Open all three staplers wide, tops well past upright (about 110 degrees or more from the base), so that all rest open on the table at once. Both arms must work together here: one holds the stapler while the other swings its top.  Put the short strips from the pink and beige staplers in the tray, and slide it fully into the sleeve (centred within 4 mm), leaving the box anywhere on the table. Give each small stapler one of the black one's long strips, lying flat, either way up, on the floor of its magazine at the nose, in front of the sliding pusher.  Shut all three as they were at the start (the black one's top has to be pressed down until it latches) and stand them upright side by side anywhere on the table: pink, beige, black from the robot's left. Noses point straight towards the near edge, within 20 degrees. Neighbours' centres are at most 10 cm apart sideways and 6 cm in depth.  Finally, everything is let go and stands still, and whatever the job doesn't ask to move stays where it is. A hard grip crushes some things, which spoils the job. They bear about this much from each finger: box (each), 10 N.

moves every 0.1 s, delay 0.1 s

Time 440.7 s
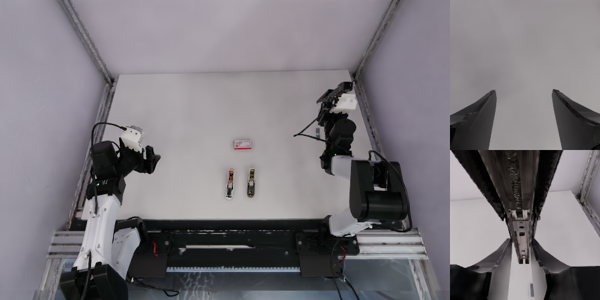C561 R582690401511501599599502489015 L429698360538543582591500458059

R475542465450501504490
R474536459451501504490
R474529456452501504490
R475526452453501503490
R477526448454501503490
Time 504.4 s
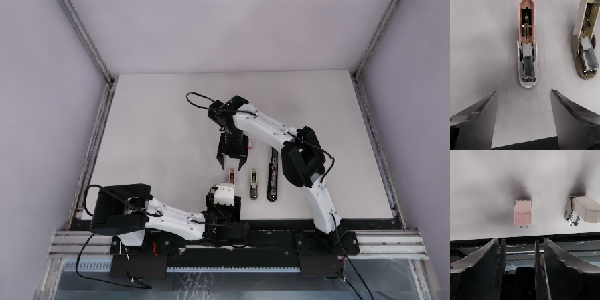C561 R498715352498599488599500488045 L493725326516541590599497484055

L501494502507495502500
L501495502507496503500
L501494501507496503500
L499493502507497503500
L496492503507497503500
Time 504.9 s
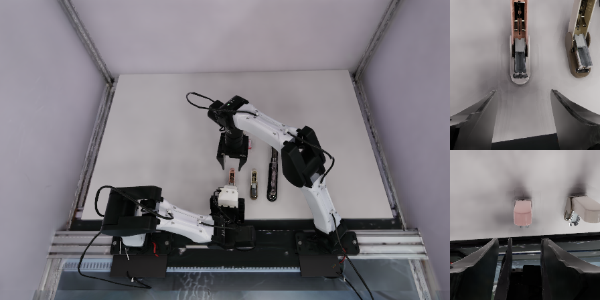C561 R498715352498599488599500488045 L496726324513541590599497487055

L494491505507497503500
L494491506507498504500
L495491506508498504500
L495491506508499504500
L496492505507499503500
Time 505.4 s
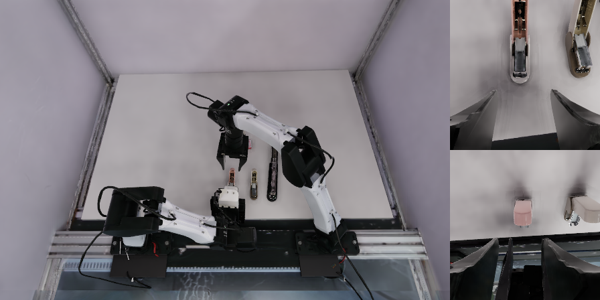C561 R498715352498599488599500488045 L496726325511540591599498488055

L497493503505499502500
L498496502503499501500
L499498501
hold
hold
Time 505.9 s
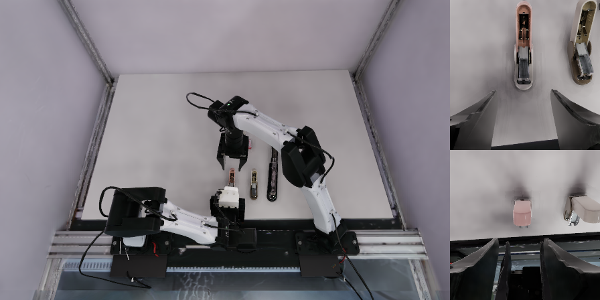C561 R498716352498599488599500488045 L496724326510535593599500489055

hold
hold
R500506500 L500507506500500500500
R500513501 L500513512501500500500
R500512501 L499513511
R499512502 L497516514
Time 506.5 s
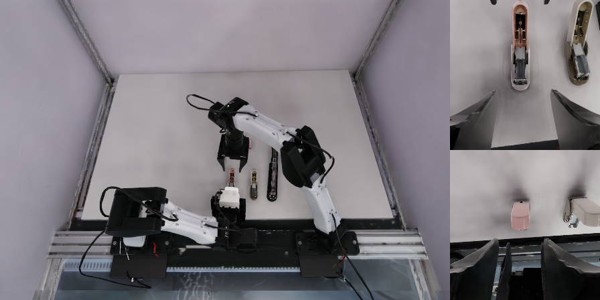C561 R499718352499599487599499488045 L496725326511535593599499489055

R498512503 L499514515502500501500
R498513503 L499514516
R498511503 L498512514
R498509504 L499510512502501500500
R498508503 L499508511
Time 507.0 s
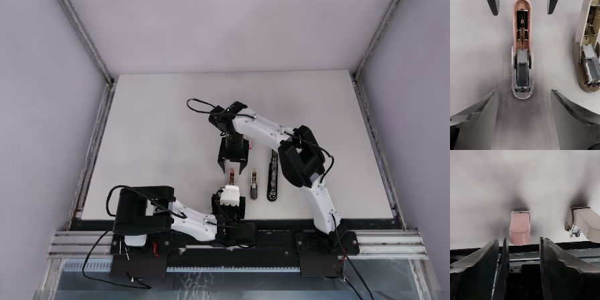C561 R499722352499599487599499488045 L496730330511533594599500488055

R499508503 L498509511
R499509503 L498509512502500500500
R499509503 L498509512
R500507502 L498507509
R500504502 L497504507
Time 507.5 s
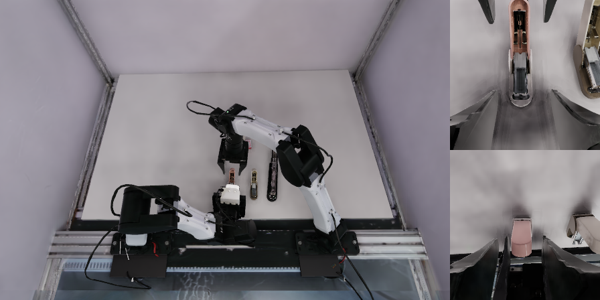C561 R498725352499599487599500488045 L497733332512532594599500487055

R500502502 L497502505
R500500502 L495502505
L494503505
L494503505
L495502504
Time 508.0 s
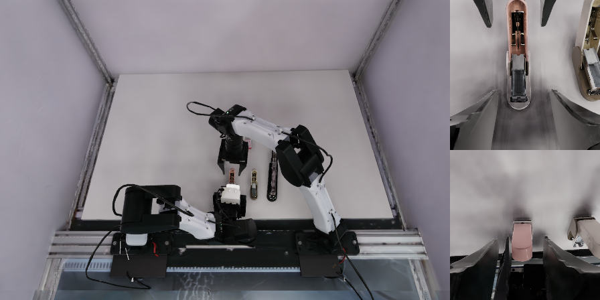C561 R498726352499599488599500488045 L497733333513531594599499487055

L498501502
hold
hold
hold
R499500500500500499473 L500501500500500500460
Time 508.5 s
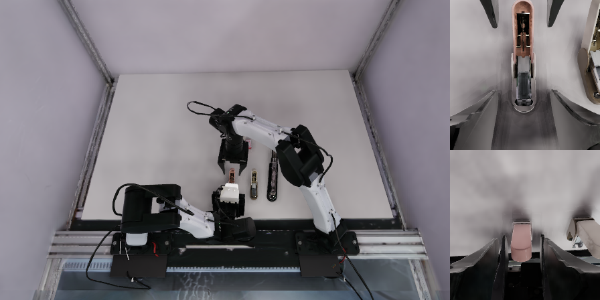C561 R498726352498599488599500488045 L496733334512531594599500488055

R499500500500500499473 L500501500500500500460
R499500500500500500480 L500501500500500500460
L499501500500500501474
L499501500500500501474
L499501500500500501474
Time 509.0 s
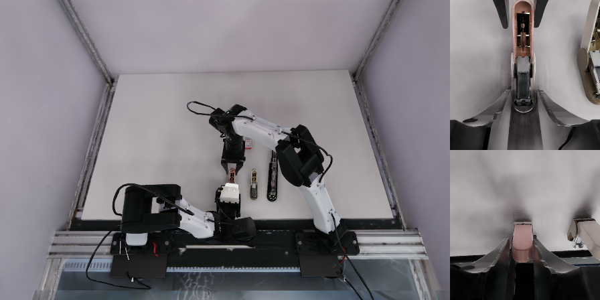C561 R498726353498599488599500488021 L496733334512531594599499488026

R498496496502500499500
R497493491504499499500
R497491488505500499500
R498489484506500499500
R497488479506500500500
R497487475506500500500
R497489472504500500500
R496490468502500500500
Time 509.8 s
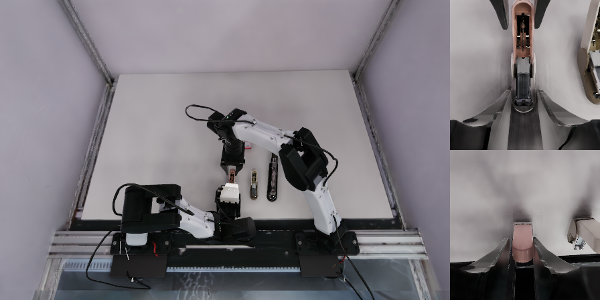C561 R498725351500600500599500488021 L496733334512531594599499487026

R496493465500499500500
R496497463500499500500
R497498469
R497501471498500501500
R498503475498500501500
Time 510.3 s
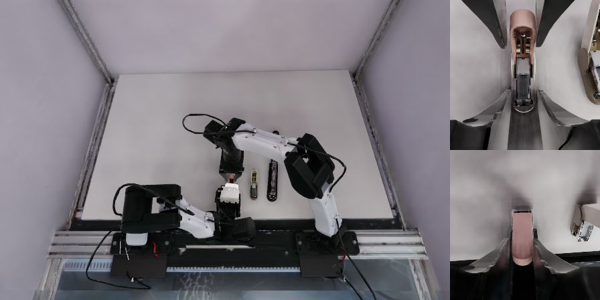C561 R497724345501600504599499489021 L496733334512531594599500488026

R498504476499500501500
R498504479
R498504482
R499503485
R499504484
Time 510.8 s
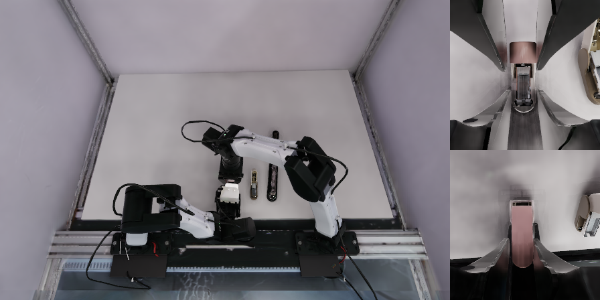C561 R497726340502600504599499488021 L496733334512531594599500488026

R499504485
R500501488
R500498491
R500497492
R500496492
